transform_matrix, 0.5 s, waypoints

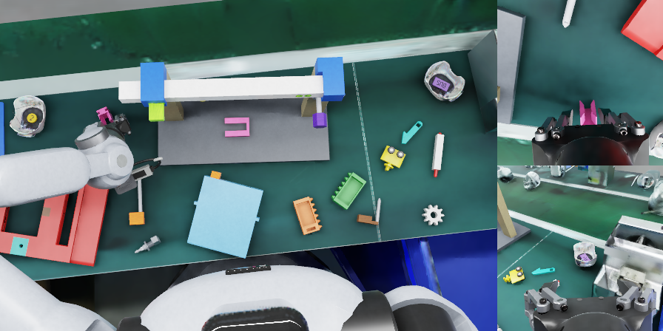R 299 -577 157, 70 39 -59, 49 -87 1, 90. L 464 271 25, 48 15 -86, -31 95 0, 40. Camera 120 -3 1273, 17 -2 -99, -11 -99 0
right matrix: 0.511 0.494 0.703 0.299 0.302 -0.869 0.392 -0.577 0.805 0.013 -0.593 0.157; gripper: 0.090
left matrix: -0.820 -0.310 0.481 0.464 -0.269 0.951 0.154 0.271 -0.505 -0.003 -0.863 0.025; gripper: 0.040

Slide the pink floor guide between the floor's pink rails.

left matrix: -0.820 -0.309 0.481 0.467 -0.268 0.951 0.154 0.273 -0.505 -0.002 -0.863 0.020; gripper: 0.034
